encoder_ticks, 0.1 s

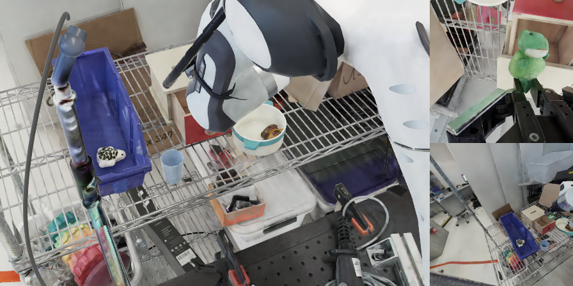R joints 33 35 -30 -124 -3 192 8, 703 31 178, 62 -13 -77, -6 98 -21, 18. Camera -109 351 856, 64 -26 -73, -38 -93 0
2422,2448,1710,634,2015,4230,2141,18

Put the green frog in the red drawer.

2495,2529,1647,668,2058,4267,2169,0
